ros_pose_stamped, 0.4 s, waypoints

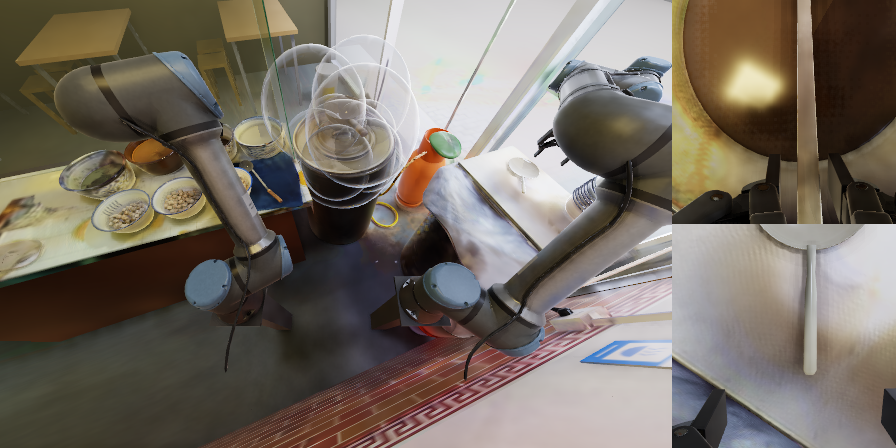R 486 -836 185, -8 4 -100, -49 -87 0, 87. L 662 536 91, 0 0 -100, 77 -63 0, 29. Camera -134 -2 747, 50 -2 -86, 0 -100 2
right_pose: {position: {x: 0.4861, y: -0.8363, z: 0.1850}, orientation: {x: -0.966, y: 0.253, z: 0.043, w: 0.011}}
right_gripper: {position: 0.0872}
left_pose: {position: {x: 0.6622, y: 0.5363, z: 0.0905}, orientation: {x: -0.903, y: -0.429, z: 0.000, w: 0.002}}
left_gripper: {position: 0.0293}

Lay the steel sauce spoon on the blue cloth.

right_pose: {position: {x: 0.4862, y: -0.8363, z: 0.1849}, orientation: {x: -0.966, y: 0.253, z: 0.043, w: 0.011}}
right_gripper: {position: 0.0876}
left_pose: {position: {x: 0.6617, y: 0.5352, z: 0.0878}, orientation: {x: -0.901, y: -0.434, z: -0.001, w: 0.004}}
left_gripper: {position: 0.0000}
